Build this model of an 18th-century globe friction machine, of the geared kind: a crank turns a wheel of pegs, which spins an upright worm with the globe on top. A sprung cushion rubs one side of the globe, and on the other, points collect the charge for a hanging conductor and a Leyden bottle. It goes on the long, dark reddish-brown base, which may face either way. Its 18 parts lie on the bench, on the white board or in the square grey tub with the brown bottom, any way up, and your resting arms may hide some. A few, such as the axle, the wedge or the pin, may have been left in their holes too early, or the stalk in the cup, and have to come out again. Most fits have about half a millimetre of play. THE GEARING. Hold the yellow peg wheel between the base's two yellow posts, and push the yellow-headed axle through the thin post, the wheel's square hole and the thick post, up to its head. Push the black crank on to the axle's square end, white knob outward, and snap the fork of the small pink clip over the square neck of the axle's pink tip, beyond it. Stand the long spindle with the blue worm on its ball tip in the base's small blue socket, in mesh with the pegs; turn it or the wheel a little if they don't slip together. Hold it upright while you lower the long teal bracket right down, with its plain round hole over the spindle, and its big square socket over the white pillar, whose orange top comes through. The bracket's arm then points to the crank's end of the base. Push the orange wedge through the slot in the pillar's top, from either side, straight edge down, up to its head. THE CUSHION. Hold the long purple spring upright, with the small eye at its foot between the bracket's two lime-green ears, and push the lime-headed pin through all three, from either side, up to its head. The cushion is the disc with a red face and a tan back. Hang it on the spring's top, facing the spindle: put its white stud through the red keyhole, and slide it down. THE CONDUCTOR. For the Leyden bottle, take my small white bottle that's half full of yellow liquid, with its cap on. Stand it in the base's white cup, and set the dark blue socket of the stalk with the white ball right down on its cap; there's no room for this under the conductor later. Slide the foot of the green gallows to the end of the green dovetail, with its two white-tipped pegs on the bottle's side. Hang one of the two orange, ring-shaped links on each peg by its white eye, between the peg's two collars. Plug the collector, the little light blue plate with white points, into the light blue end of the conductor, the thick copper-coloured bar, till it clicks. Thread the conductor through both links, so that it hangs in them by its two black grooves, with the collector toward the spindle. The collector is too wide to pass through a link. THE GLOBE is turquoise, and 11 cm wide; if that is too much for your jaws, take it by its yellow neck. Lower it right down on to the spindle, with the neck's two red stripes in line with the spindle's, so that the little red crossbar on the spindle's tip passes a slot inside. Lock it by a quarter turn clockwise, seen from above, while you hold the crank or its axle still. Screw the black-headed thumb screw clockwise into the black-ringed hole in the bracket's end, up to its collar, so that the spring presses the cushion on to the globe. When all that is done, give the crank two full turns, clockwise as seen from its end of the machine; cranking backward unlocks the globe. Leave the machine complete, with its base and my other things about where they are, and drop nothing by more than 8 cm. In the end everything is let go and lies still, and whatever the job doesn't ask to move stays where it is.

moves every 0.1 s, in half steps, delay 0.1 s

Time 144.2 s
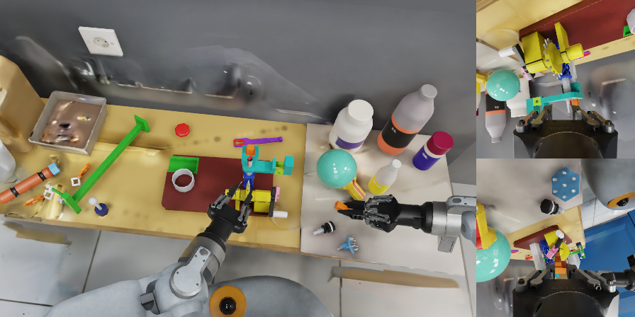C563 R559714328409533526464468412019e635648229 L504703339540532586413484547029e388674245

R465450477490502515490 L493478495499520510500
R459440474492500515490e503478480 L484466502503522510500
R472462482495500509490e506478489 L488478502503514506500
R470468480493500507490 L487478504501512506500
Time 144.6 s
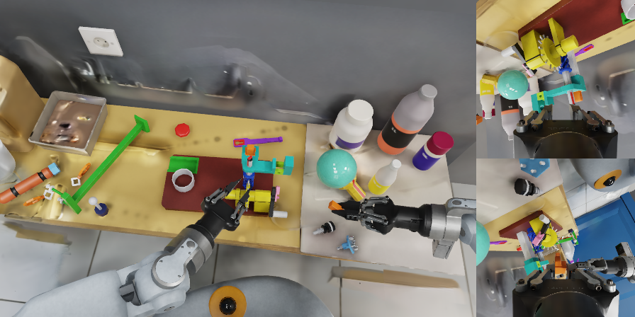C563 R553704324407526526465460415019e635647225 L503699338550534580421480558029e382665244

R461454476492500513490 L490474497499520510500
R451444473492500515490 L483462504503520510500
R468466481495500509490e503484492 L487472504503512506500
R466466481495498509490e506480499 L488474502503514506500
